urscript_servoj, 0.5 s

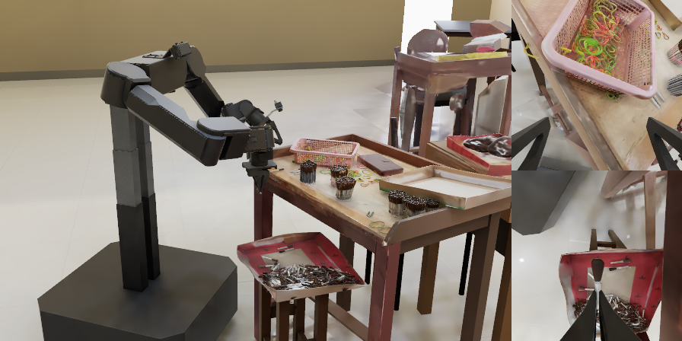R joints -71 19 92 -85 -55 58 70, 385 -34 -27, 0 1 -100, 78 62 1, 2. L joints 17 -36 -43 136 22 80 -67, 368 224 65, 78 -3 -63, 27 -89 37, 99. Camera 998 -1725 695, -33 88 -34, 94 35 0
servoj([-1.2311, 0.3280, 1.6084, -1.4861, -0.9637, 1.0206, 1.2238]) # right
rq_move(249) # right
servoj([0.2938, -0.6317, -0.7567, 2.3683, 0.3807, 1.4011, -1.1749]) # left
rq_move(3) # left

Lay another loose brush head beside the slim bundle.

servoj([-1.3349, 0.3482, 1.6901, -1.6460, -1.2174, 0.5270, 1.3594]) # right
rq_move(255) # right
